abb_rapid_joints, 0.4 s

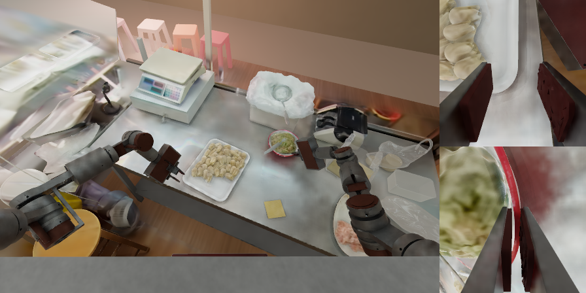R joints 133 -91 -24 -27 -4 46 5, 676 -392 57, 52 28 -81, -71 -39 -59, 4. L joints -118 -82 140 -61 -53 63 93, 525 187 95, -4 -46 -89, -85 48 -21, 33. Torso joints 252. Base. Camera 62 1 960, 59 0 -81, 0 -100 0
T_ROB_R: MoveAbsJ [132.9,-91.1,-23.8,-27.3,-3.9,45.6,4.9], vmax, fine, tool0;
T_ROB_R: g_MoveTo 4.4;
T_ROB_L: MoveAbsJ [-118.4,-81.8,140.0,-61.1,-53.2,63.0,93.3], vmax, fine, tool0;
T_ROB_L: g_MoveTo 33.4;
Set_torso [252.0];
Set_base [0.0,0.0,0.0];

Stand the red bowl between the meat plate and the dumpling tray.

T_ROB_R: MoveAbsJ [131.0,-94.7,-25.5,-40.0,-3.1,54.2,5.0], vmax, fine, tool0;
T_ROB_R: g_MoveTo 0.0;
T_ROB_L: g_MoveTo 33.9;
